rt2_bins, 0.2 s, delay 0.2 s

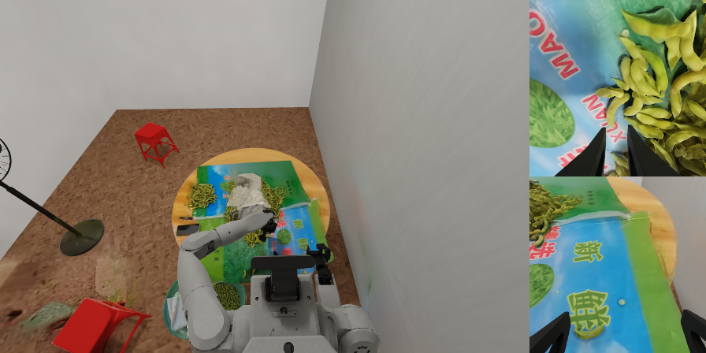R 441 -261 127, 92 -3 -39, -2 -100 4, 89. L 579 17 59, 5 -2 -100, 40 92 0, 18. Camera -52 54 1370, 64 -1 -76, -3 -100 0

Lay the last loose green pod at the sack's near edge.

0 128 128 128 128 128 128 4 124 127 119 129 130 127 202
